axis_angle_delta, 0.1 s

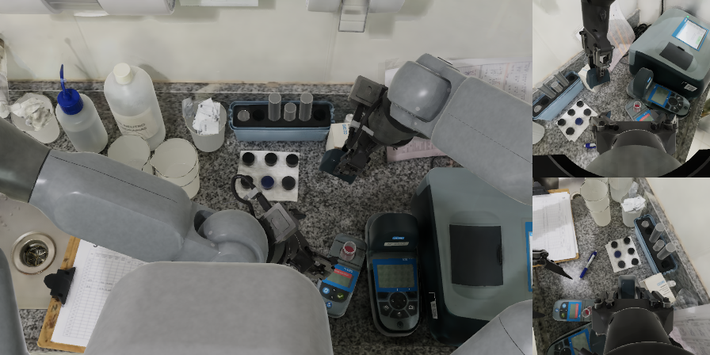R 480 -195 146, 9 28 -96, 94 -33 0, 39. L 337 -156 154, 36 -48 -80, -81 -59 -1, 89. Camera -6 -72 1183, 40 1 -92, 2 -100 0

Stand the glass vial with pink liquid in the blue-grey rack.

right gripper: 2.9
left position: -2.0 -1.1 -0.8; rotation: 0.53 0.74 -0.42 2.3
